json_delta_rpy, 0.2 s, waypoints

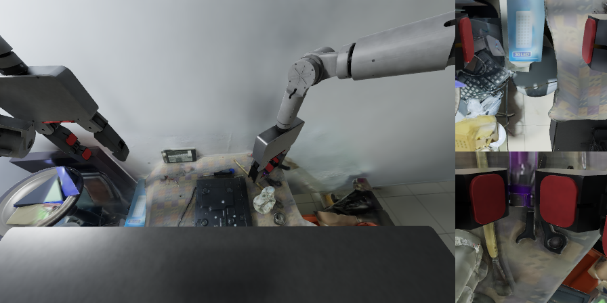R 481 -175 23, 0 -1 -100, 58 -82 1, 2. L 457 421 198, -1 -2 -100, 0 -100 2, 106. Base. Head 0 52. Camera 139 -1 638, 61 -1 -79, -1 -100 1

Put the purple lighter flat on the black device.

{"right": {"position": {"x": -1.3, "y": 0.1, "z": 10.8}, "rotation": {"roll": -0.1, "pitch": 0.2, "yaw": -0.1}, "grip": 0.00}, "left": {"rotation": {"roll": 0.0, "pitch": 0.1, "yaw": -0.1}}, "head": {"pan": 0.0, "tilt": -0.1}}
